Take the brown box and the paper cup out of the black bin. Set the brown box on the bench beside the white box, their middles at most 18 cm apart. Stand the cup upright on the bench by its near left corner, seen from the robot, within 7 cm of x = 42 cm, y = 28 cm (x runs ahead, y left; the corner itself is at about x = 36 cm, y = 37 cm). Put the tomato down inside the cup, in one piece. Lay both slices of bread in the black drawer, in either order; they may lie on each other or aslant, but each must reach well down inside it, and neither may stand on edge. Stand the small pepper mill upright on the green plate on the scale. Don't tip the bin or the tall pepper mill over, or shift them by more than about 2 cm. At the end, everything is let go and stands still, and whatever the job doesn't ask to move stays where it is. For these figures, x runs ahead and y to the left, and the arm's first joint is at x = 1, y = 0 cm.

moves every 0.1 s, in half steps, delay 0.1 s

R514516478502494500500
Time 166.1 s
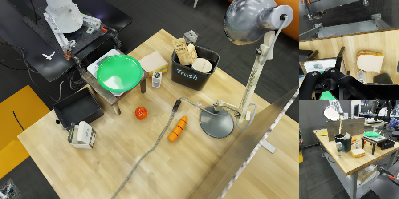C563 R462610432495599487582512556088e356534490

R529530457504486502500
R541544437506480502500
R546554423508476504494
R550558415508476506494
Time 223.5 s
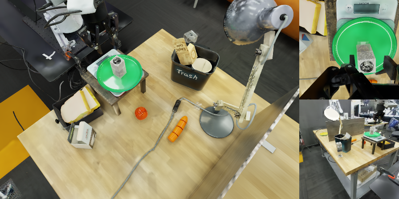C563 R460627361507599490570503571051e390520459

R563490541480490502500
R569492539478488500500
R555494531480490500500
R555496531480488498494
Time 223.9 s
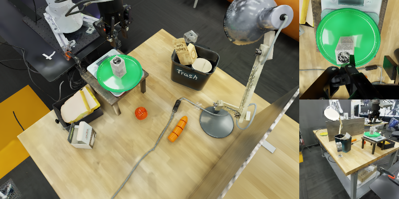C563 R472626368507599485566507575051e391520461

R557498531478488498494
R555500529480488498500
R561504533480488498500
R567508535480488498500
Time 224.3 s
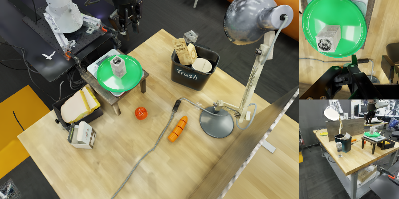C563 R482625374509597479560511579044e392520462

R567510531480488498500
R573512533482488498500
R579512532482486498500
R579510530482486498500
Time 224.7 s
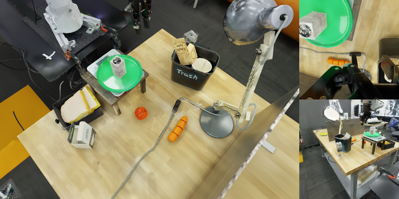C563 R492626380511595473555517582044e394521462

R585508530482486496500
R589508532482486496500
R585508530484486496500
R587514530486486496495
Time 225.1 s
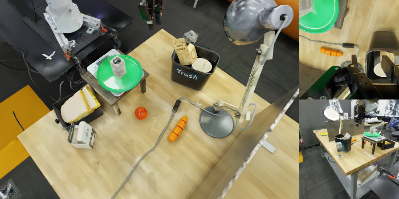C563 R503627386514593466549523584044e398521459

R587518528486486496495
R581520524488488494500
R570528521492492496500
R558532515496494496500
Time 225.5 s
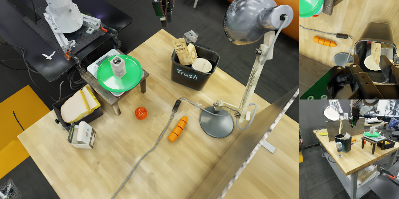C563 R514629391516591462544528585039e402522455

R548532509
R542528507
R536524507
R532520507
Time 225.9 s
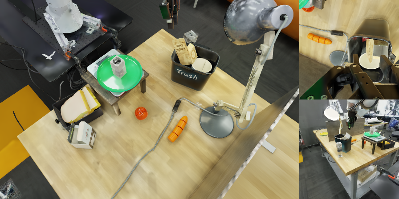C563 R519633393517591462543528586039e407523450

R528516509
R526514509
R524514510
R522512508
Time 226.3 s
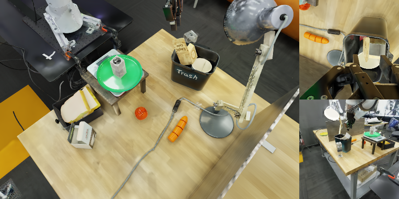C563 R522635394517591462543528586039e409524447

R518510506
R514506504
R510502504
R508500504
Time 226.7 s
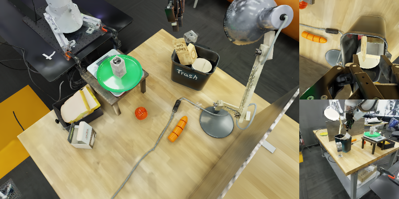C563 R524637394518591462543527586039e411525445

R506500504
R506500504
R504500502
hold
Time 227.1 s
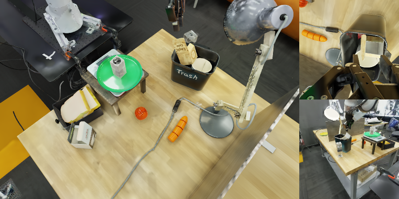C563 R525637395518590461543528586039e411525445

hold
hold
R506528486500502500500
R509554474500504500500
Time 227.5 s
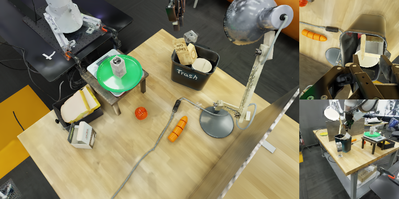C563 R525637395518590460543529586039e412525444

R511570466
R513574466
R517568468
R517562472
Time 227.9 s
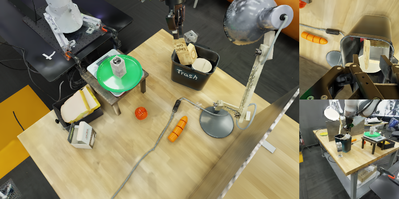C563 R525645390517590460544530585039e415528438

R520556476
R518544482
R514532486
R510518492500500500461
